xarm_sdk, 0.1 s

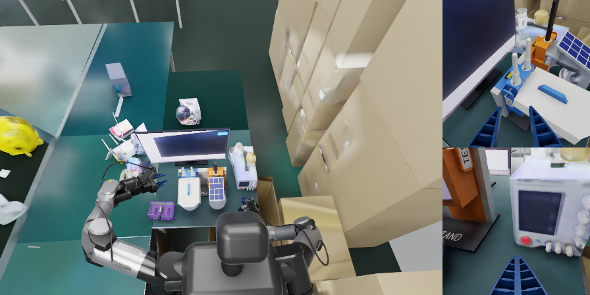R 442 -125 66, 91 25 -33, 27 -96 0, 0. L 478 312 314, 50 -72 -48, -83 -55 -3, 32. Camera -94 36 1450, 55 -3 -83, -5 -100 0
right.set_servo_cartesian([442.4, -125.5, 65.6, 179.1, -70.9, 16.5])
right.set_gripper_position(0)
left.set_servo_cartesian([477.6, 312.0, 314.4, -176.0, -61.4, -59.9])
left.set_gripper_position(266)

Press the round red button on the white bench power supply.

right.set_servo_cartesian([436.4, -127.0, 65.3, 179.6, -70.4, 16.0])
right.set_gripper_position(1)
left.set_servo_cartesian([477.8, 311.8, 314.5, -176.0, -61.3, -59.8])
